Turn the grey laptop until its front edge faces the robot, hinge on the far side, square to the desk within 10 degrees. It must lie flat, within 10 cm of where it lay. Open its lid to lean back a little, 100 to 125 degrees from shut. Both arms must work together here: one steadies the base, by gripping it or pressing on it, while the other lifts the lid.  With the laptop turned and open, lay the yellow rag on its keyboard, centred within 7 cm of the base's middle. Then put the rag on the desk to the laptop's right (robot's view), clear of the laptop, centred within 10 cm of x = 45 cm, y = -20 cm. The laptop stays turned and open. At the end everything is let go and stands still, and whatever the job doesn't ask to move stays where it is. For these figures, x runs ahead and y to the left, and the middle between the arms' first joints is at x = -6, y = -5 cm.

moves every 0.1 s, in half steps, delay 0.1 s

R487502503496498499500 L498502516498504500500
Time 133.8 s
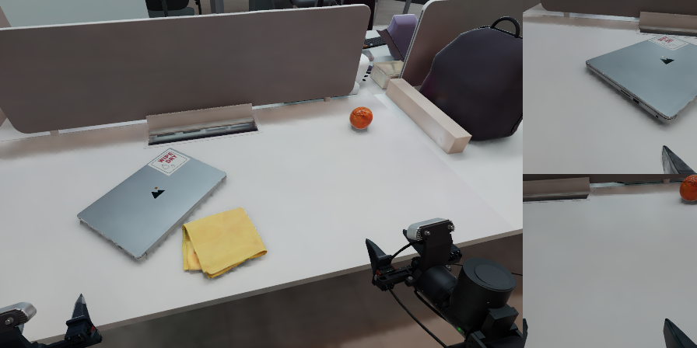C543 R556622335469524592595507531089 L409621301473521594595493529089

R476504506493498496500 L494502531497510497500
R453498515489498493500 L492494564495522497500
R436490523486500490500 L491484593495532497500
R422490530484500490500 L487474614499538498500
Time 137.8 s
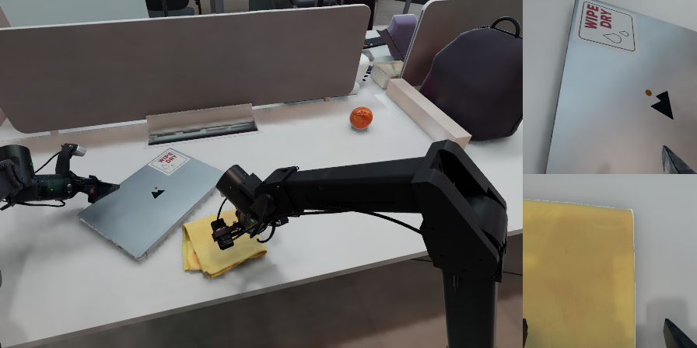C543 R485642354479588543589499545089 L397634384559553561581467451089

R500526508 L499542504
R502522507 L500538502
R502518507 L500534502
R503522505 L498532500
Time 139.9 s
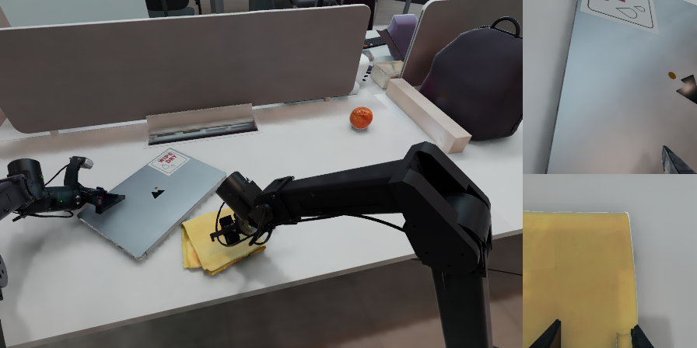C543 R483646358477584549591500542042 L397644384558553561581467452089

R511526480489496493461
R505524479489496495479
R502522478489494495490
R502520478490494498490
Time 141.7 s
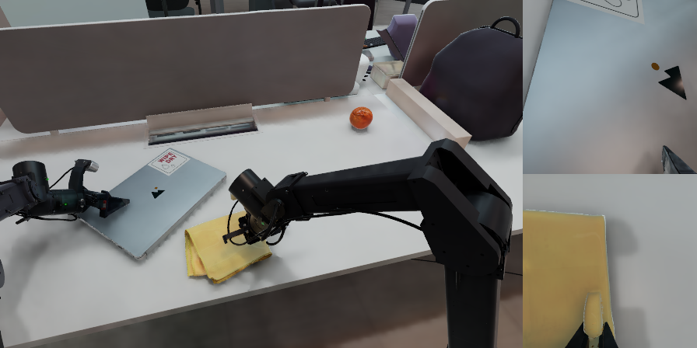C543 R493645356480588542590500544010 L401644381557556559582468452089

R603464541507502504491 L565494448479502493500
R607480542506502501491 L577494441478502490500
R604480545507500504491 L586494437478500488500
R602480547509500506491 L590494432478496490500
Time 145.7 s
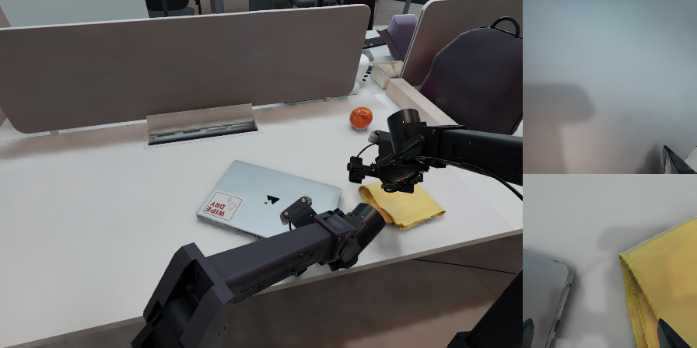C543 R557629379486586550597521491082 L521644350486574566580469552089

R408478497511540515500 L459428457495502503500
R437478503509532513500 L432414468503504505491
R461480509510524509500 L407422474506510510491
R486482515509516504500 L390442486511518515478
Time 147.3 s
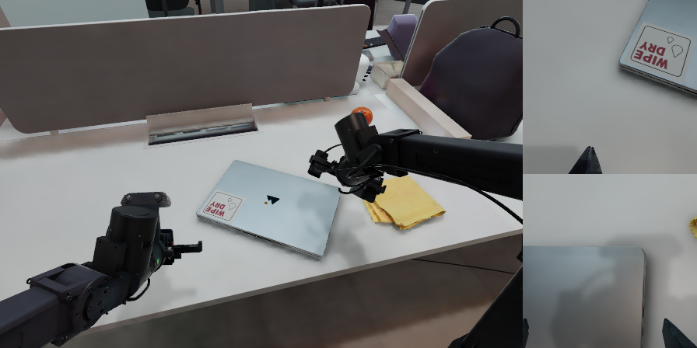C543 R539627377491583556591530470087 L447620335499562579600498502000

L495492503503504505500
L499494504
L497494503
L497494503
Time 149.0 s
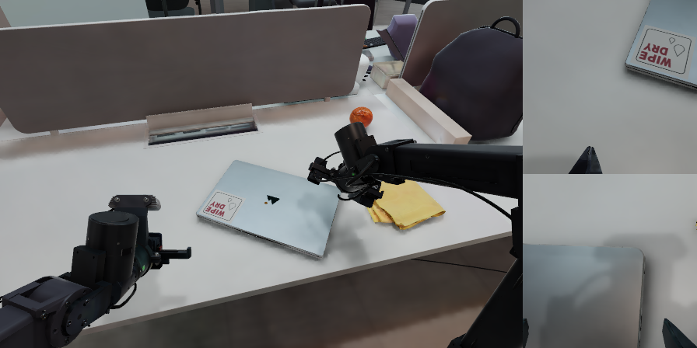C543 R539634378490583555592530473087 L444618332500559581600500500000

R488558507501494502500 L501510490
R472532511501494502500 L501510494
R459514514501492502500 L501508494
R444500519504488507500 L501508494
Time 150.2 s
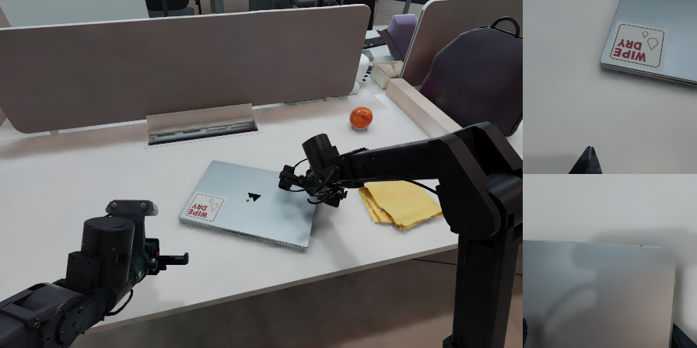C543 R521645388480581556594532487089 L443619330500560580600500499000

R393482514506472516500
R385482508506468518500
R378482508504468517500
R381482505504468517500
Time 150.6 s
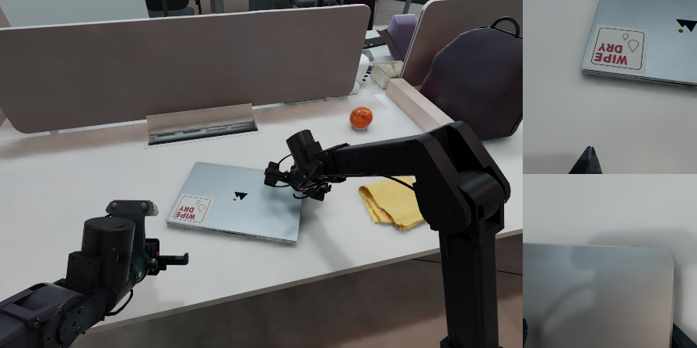C543 R511645393477580556595532494089 L443619330500560580600501499000

R374482499504466517500
R371482496504466517500
R378482494504468517500
R382482486504468517500
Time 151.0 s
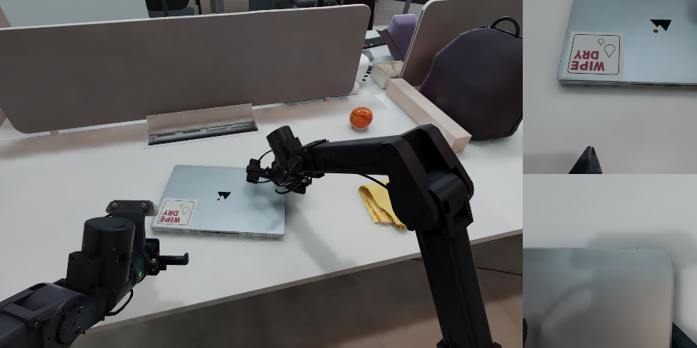C543 R498645397472578555595532503089 L443619330500561580600501499000

R391482482504470517500
R399482482502472517500
R404482482502472517500
R408482479502474517500
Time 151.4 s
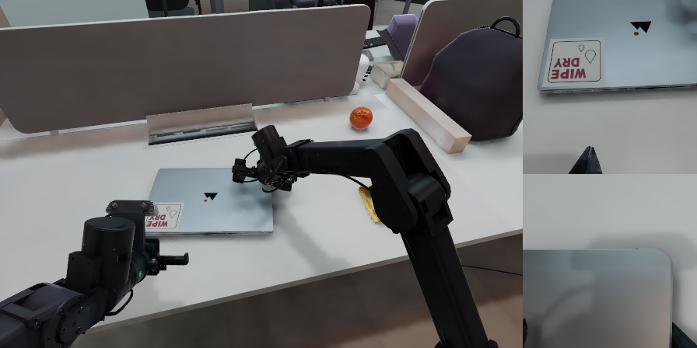C543 R490645398468577555594532510089 L443619330500561580600501499000

R422482476500476516500
R424482474500476516500
R424482474500476516500
R420482475500476516500
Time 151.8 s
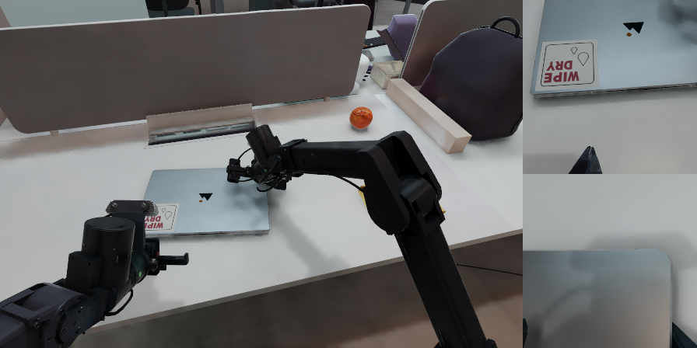C543 R486645399467577555594532512089 L443619330500561580600501499000

R418482473500476516500
R418482473500476516500
R421482471499476518500
R427482471499476518500
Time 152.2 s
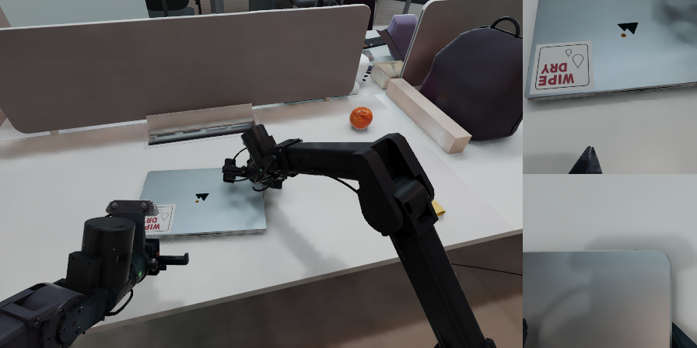C543 R483645400466576555594531514089 L443619330500561580600501499000

R431482470499478518500
R431482470499478518500
R431482470499478518500
R433482471499478518500
R431482470499478518500
R431482470499478518500
R431482470499478518500
R413482468499474518500
R395482465501470519500
R374482460503466519500
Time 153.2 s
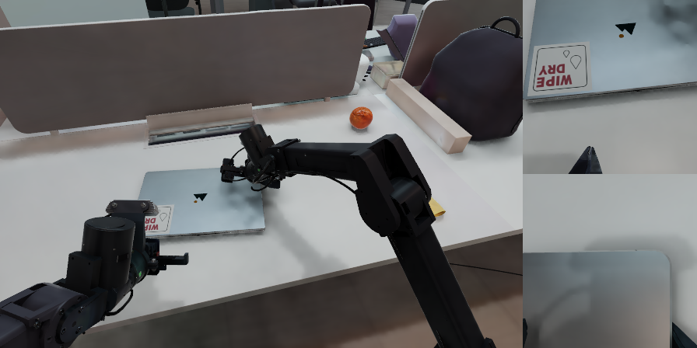C543 R481645400465576555594531515089 L443619330500560580600501499000

R365482455503464519500
R357480453503462519500
R356482451504462517500
R386482452500466516500
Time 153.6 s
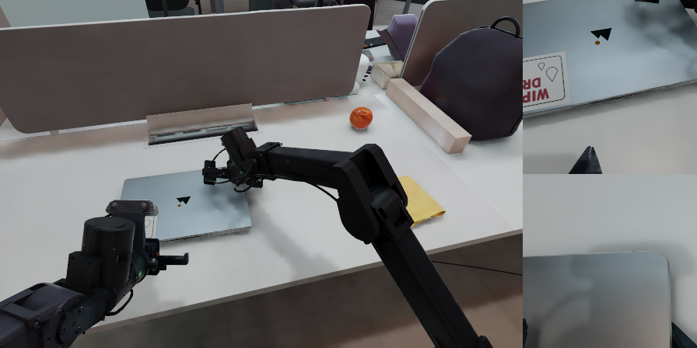C543 R468645400460573555591532525089 L443619330500560580600501499000

R417482460500474515500
R437480472501480511500
R472478489503490505500
R501476502506498500500
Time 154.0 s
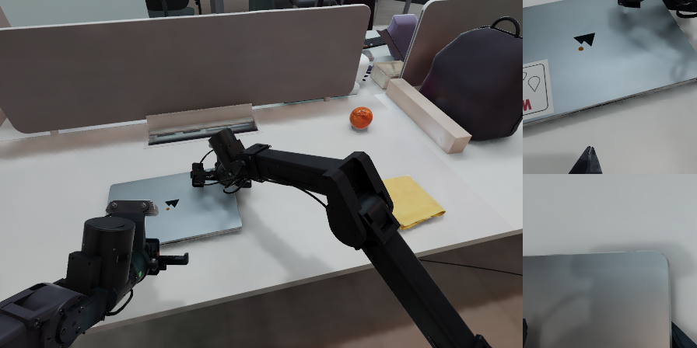C543 R462645398457572554590532529089 L443619330500560580600501499000

R507476504
R519476499509490496491
R533482494514480493491
R536484482515470491484
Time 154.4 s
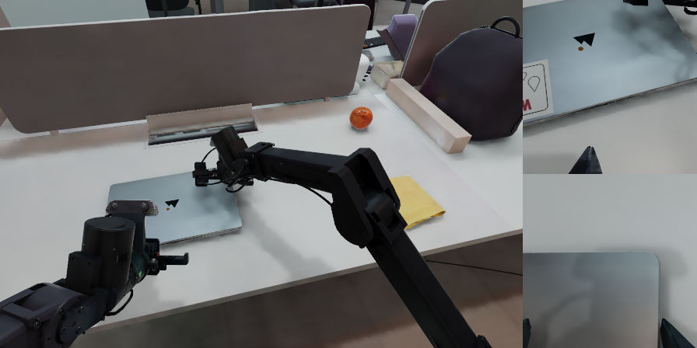C543 R465643397457572555590528534083 L443619330500560580600501499000

R531480477517464492488
R526478472518460492483
R521480466518458492488
R523482467518458492482
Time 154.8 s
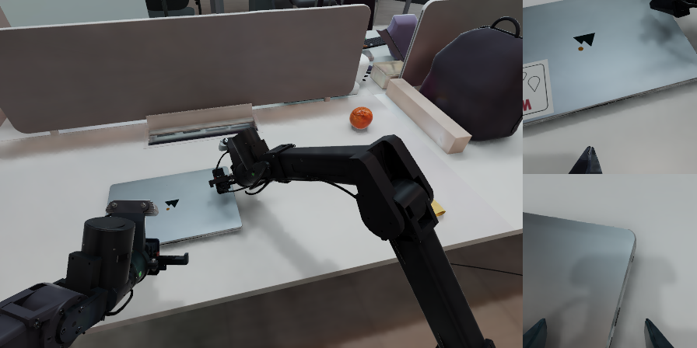C543 R473641393451571551582519553061 L443619330500560580600501499000

R525482467518458492488
R523484465518458492483
R522488464517458492488
R523496458514462493481
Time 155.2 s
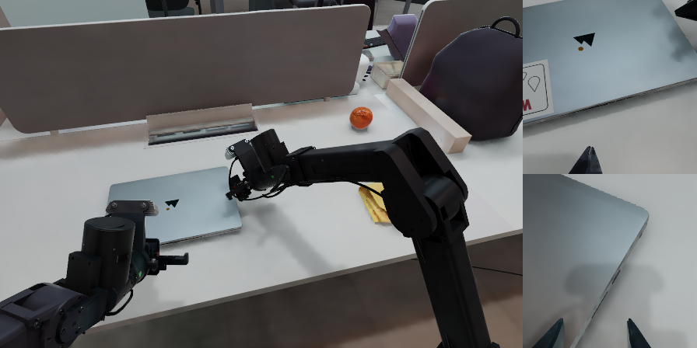C543 R480639387444569545568508573039 L443619330500560580600501499000

R523502450514464495486
R519512449509476498479
R511514455506488501485
R506514462503494503493
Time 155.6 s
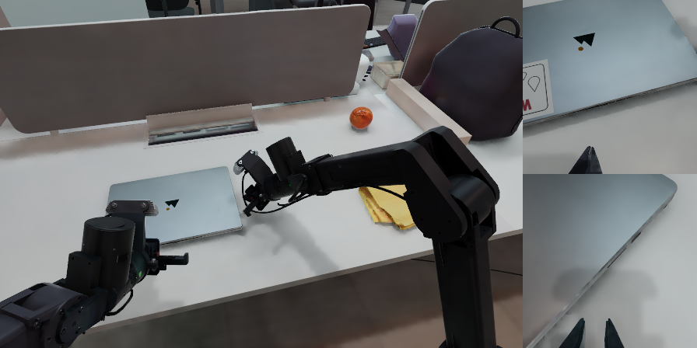C543 R485641378440570539555501583012 L443619330500560580600501499000

R502510469503496503500
R502506478
R500504484
R499502487501498502493
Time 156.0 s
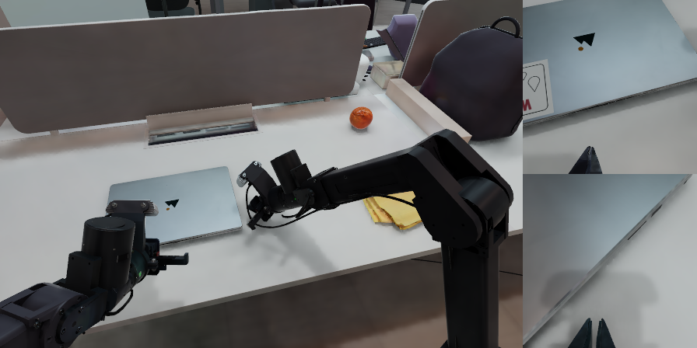C543 R487644373439569539554500584008 L443619330500560580600501499000

R499504487501498502493
R500504485
R500506485
R498504485
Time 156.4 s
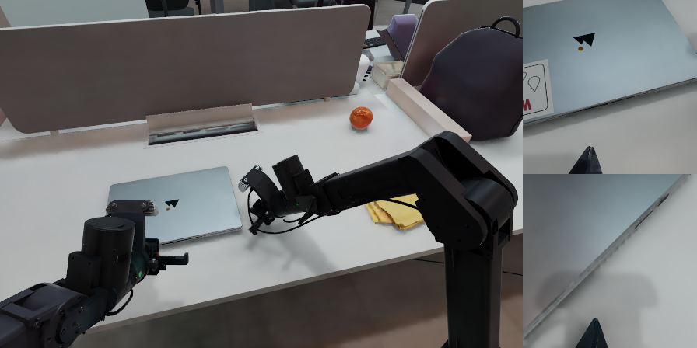C543 R488646370439569540554499584000 L443619330500560580600501499000

R499502487
R496500493
R495498497
R497498497
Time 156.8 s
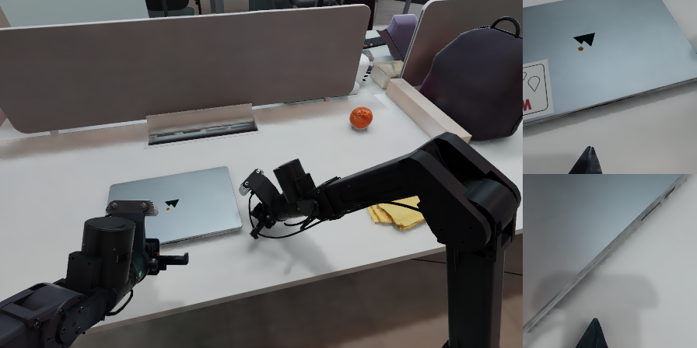C543 R488646369439569540554499584000 L443619330500560580600501499000

R497498497
R497500497
R497498497
R497498497
R497500497
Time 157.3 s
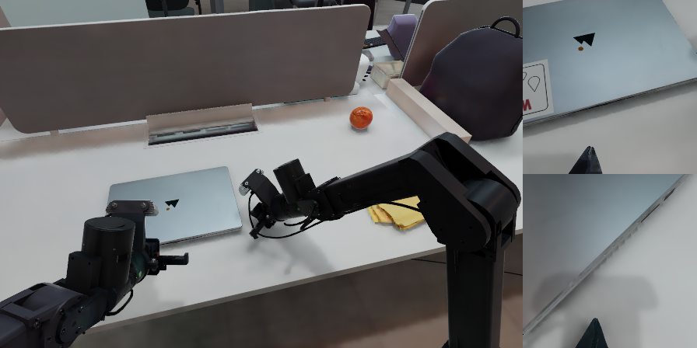C543 R488646369439568540554499584000 L443619330500560580600501499000

hold
hold
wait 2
R499500498 L500516506500498500500
R499502498 L501532513502494499500
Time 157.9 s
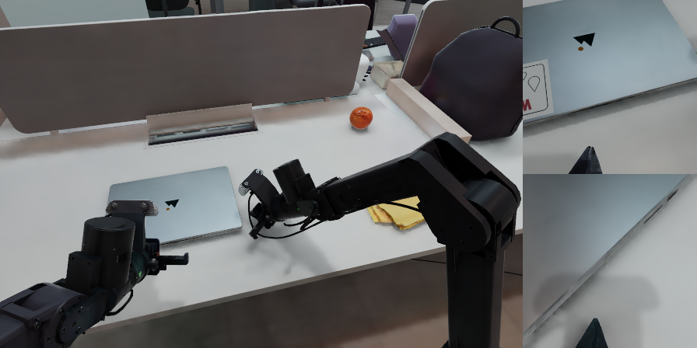C543 R488646369438568539553499585000 L443620330500560580600501499000

R499502498 L501552519502492499500
R499502498 L502560525504490499500
R497502497 L502552525506490500500
R497502497 L501550527509488498500
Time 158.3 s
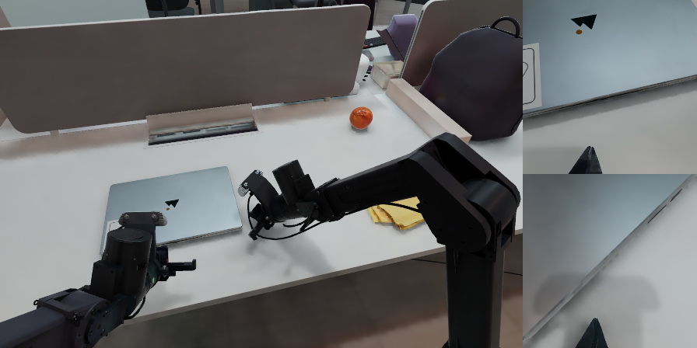C543 R487646368438568539553500585000 L443631333496561579600501504000

R499502498 L503554530509488498500
R500504498 L502548525506490500500
R499504498500504498500 L497536528507492498500
R499504498 L494532531505494497500
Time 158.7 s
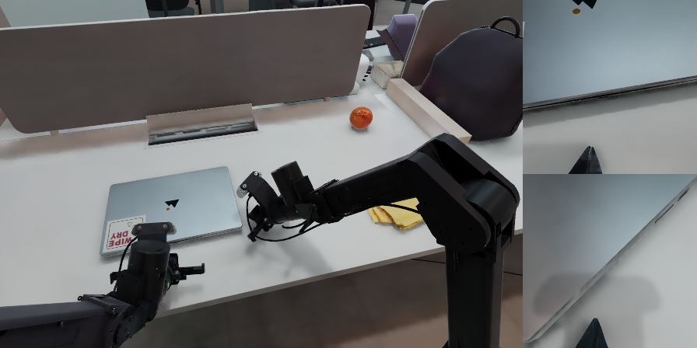C543 R487647367438568539553500585000 L444642337491559580600502510000

L496520522
R502502500 L495510526
R500502500 L495512530
L496510524
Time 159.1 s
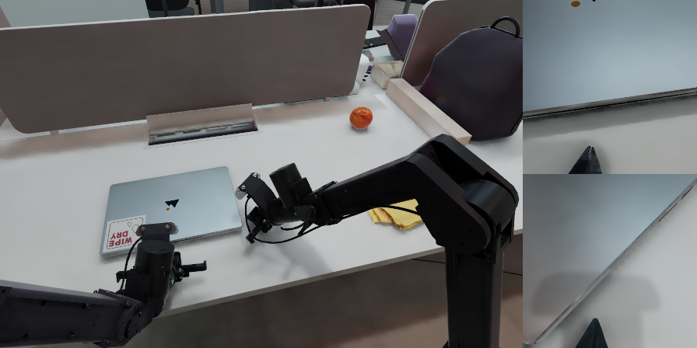C543 R486647366438568539554500584000 L443647342490558581599501512000

R500502500 L497502520
L495502519
R500504500 L495502519
R500504500500504500500 L498502514
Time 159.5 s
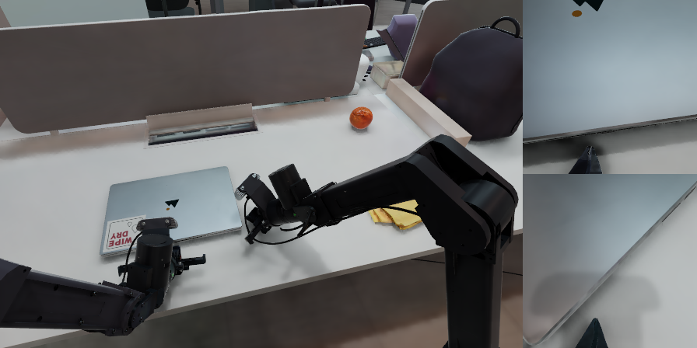C543 R486647366438568539554500584000 L442648346490558581599500512000

L498502510
R501502502 L497502512
R501502502 L494502515
R501504502 L497502514
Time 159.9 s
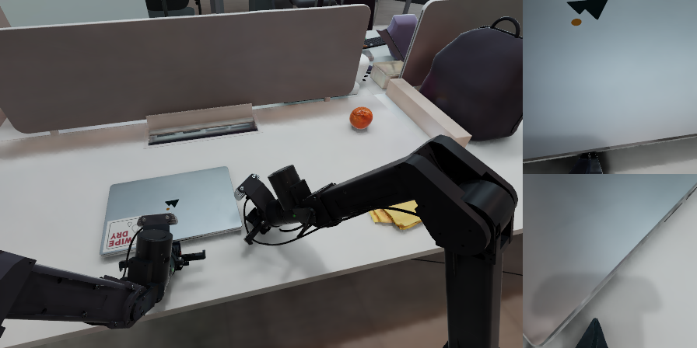C543 R485647366438568540554501584000 L442648348490558581599500512000

L495502511
L496502507
L497502505
L497502505
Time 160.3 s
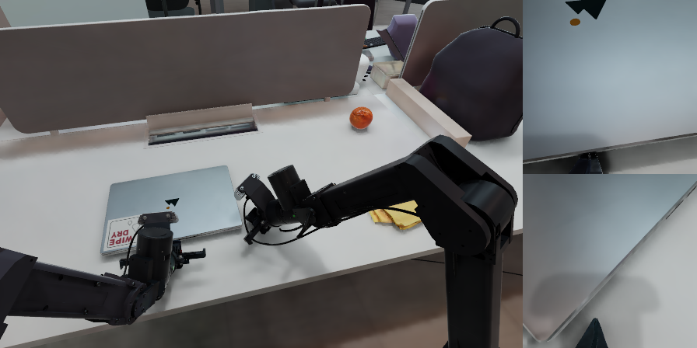C543 R485647366438568540555500584000 L442648349490558581599500512000

L497502505
L497502505
L497502505
L497502505
R492500500 L496494509
R486500498 L495486511
R482498499 L495478511
R481498501 L493470511
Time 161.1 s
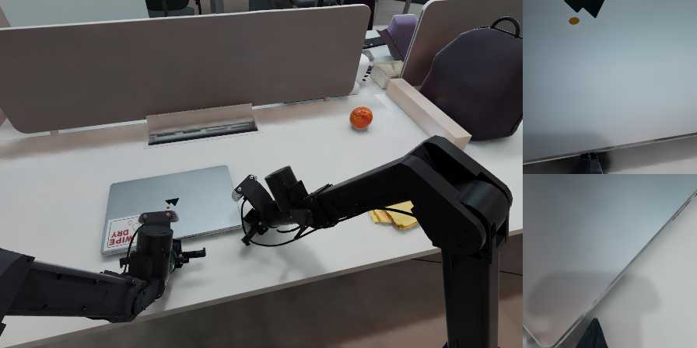C543 R484648366438568540555500584000 L442648349491559580599500511000

R489500501 L493462513
R495498497 L494456515508498502500
R495498495 L495448519512498501500
R495498495 L494438523516498500500
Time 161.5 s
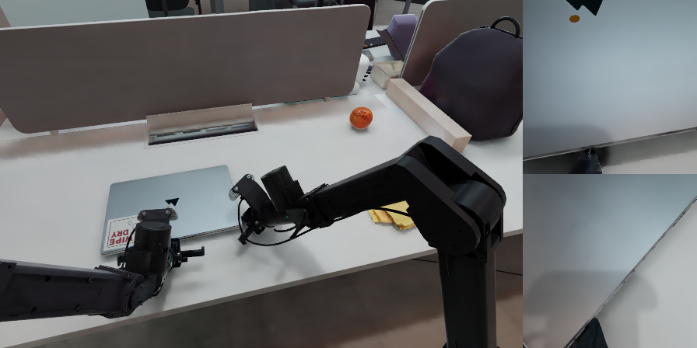C543 R483648367440568542556499583000 L441647348491563577599501510000

R495496495 L493426529523496500500
R495498495 L493416537529496501500
R495498495 L489414543532496502500
R495498497 L490436531527498501500
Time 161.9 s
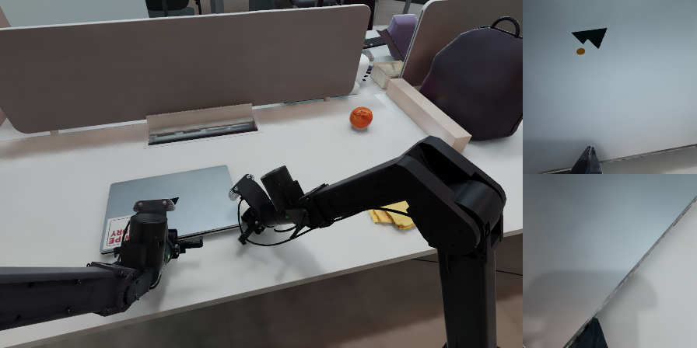C543 R483648367440568542556499583000 L441637352491555583599500511000

R495498497 L493468513514500502500
R495498497 L496472509510500502500
R495498497 L498476508508500502500
R495498497 L496478507508498502500
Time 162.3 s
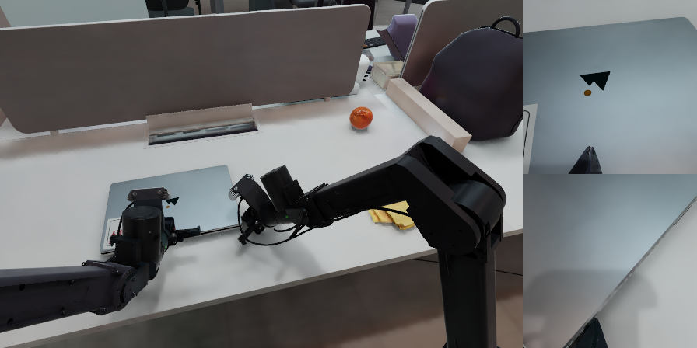C543 R483648367440568541556499583000 L440631354490547587599500511000

R495498497 L498476510510500501500
R495498497 L497474512510500501500
R495498497 L498474510510500501500
R495498497 L498480508508500502500
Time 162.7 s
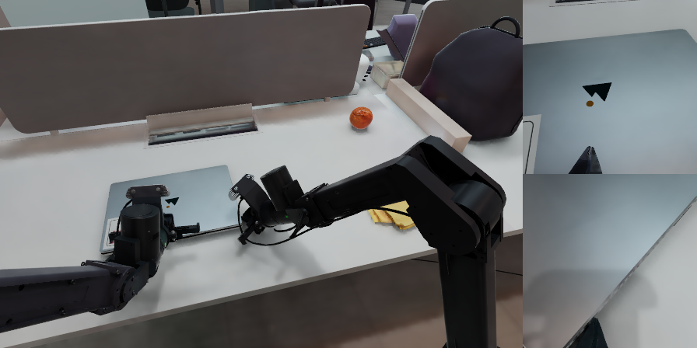C543 R483648367440568541556499583000 L440629356490544589599500511000

R495498497 L499484506
R495498497 L497490503
R497498497 L498490501
R497498497 L498492501
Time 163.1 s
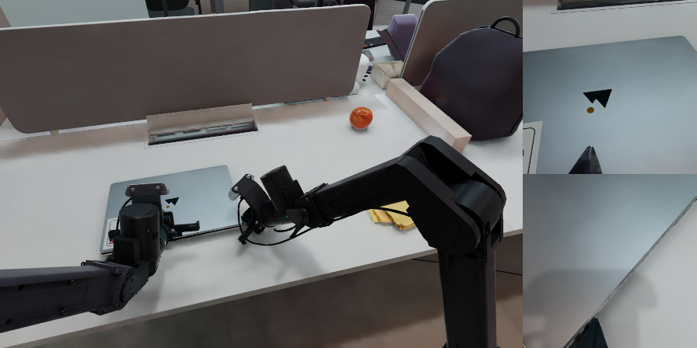C543 R483648367440568541556499583000 L440628356489542590599501511000

R495498497 L500494502
R497498497 L500496502
R497498497
R497498497
R497498497
R497498497
R497498497
R497498497
R497498497 L503514488
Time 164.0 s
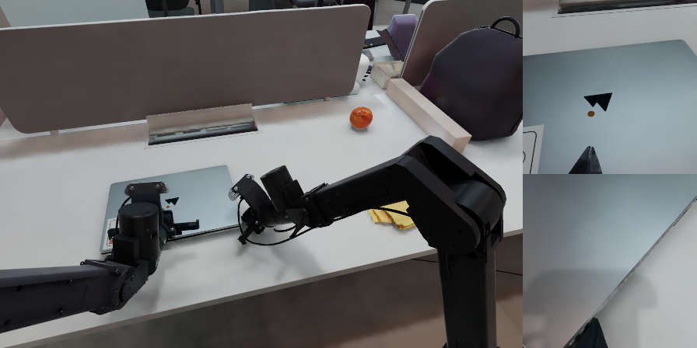C543 R483648367440568541556499583000 L440627356489541591599501511000

R497498497 L506528477498500500500
R497498497 L509548463496500499500
R497498497 L513558458495500497500
R497498497 L511562457
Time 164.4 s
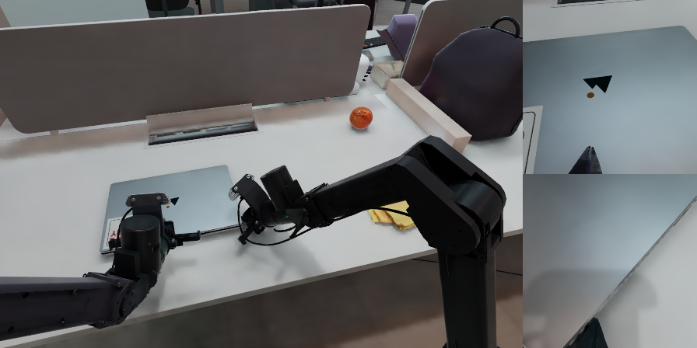C543 R483648367440568541556499583000 L440632352489542590599501511000

R497498497 L509554465497500497500
R497498497 L507534479
R497498497 L504530493
R497498497 L503536497
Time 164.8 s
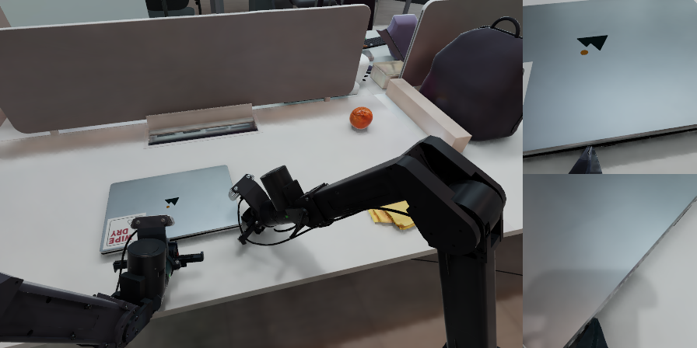C543 R483648367440568541556499583000 L442640346490544589599501511000

R497498497 L501536496
R497498497 L499522504
R497498497 L498514510
R497498497 L497514514
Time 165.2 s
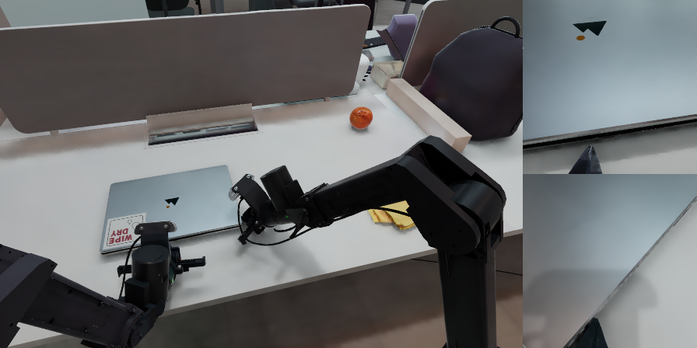C543 R483648367440568541556499583000 L442645347489544589599501511000

R497498497 L500512508
R497498497 L500510506
R497498497 L500506508
R497498497 L497506512
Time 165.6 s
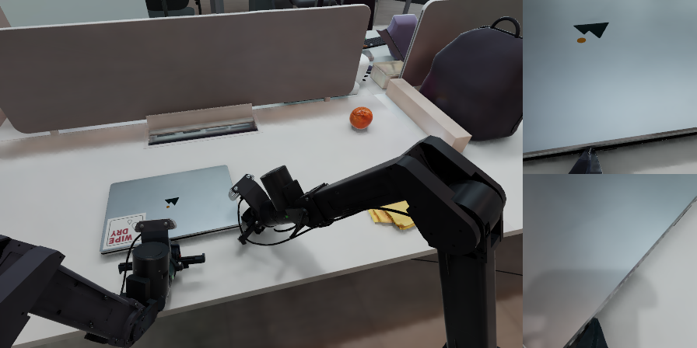C543 R483648367440568541556499583000 L441646349489544589599500512000

R497498497 L497504512
R497498497 L499504510
L500504508
L501504504
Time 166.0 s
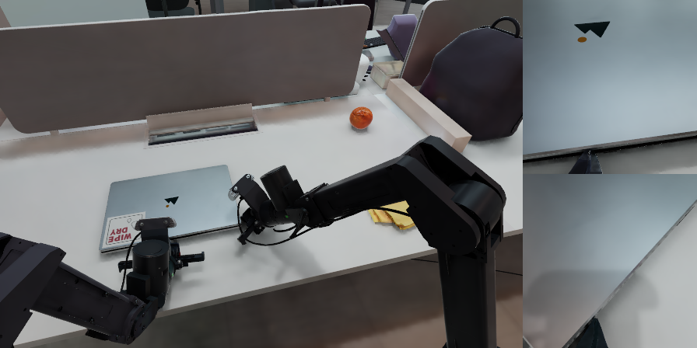C543 R482648366439568541556500583000 L441646350489544589599501512000

L503504505
L503502505
L503502505
L503504505
L501504504
R500500502 L502496509
L501490513
R499500504 L500484516
R500500506 L499476518
